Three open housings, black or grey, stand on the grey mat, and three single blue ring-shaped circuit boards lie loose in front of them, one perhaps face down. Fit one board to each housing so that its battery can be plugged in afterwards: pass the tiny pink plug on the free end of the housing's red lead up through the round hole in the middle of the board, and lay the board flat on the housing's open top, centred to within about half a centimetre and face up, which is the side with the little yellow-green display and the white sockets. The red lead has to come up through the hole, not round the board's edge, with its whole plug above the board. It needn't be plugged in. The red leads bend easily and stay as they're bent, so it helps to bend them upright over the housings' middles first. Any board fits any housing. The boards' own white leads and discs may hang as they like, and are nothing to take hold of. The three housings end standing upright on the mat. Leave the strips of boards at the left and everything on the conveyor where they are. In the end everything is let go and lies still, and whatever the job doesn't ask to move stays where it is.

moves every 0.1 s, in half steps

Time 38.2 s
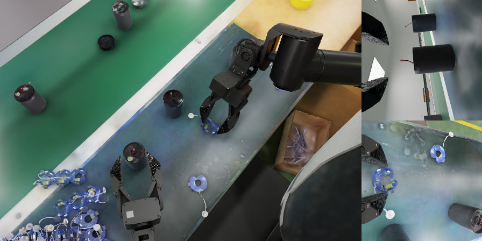C567 R520689325467586462426501567048e624629334 L470664299481514597402488482059e474598178

R496464507
R497468509
R497468509
R499468507
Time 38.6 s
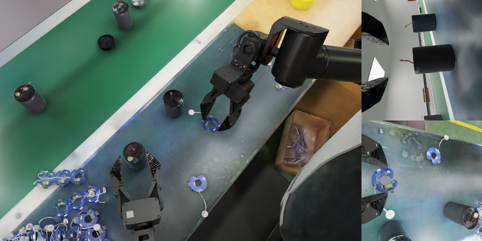C567 R520683325467586462426501567048e624629335 L470664299481514597402488482059e474598178

R497466506
R497466506
R496464507
R497466506
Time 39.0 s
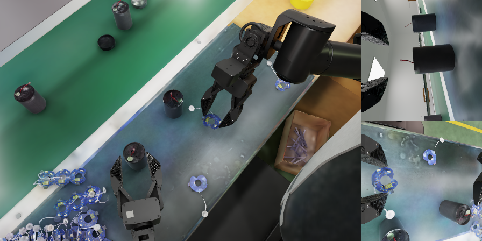C567 R520677325466586462426501568048e623628337 L470664299481514597402488482059e474598178

R497466506
R499470504
R497480506
R499492504e497492514
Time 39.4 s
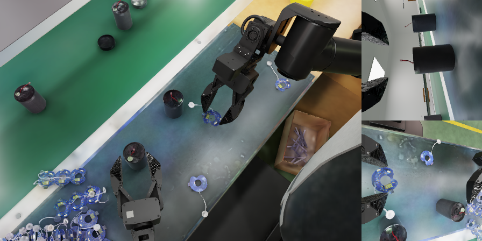C567 R520673325466586462426501568048e622628338 L470664299481514597402488482059e474598178

R499496504e499494513
R499496504
R500496503
R500496503
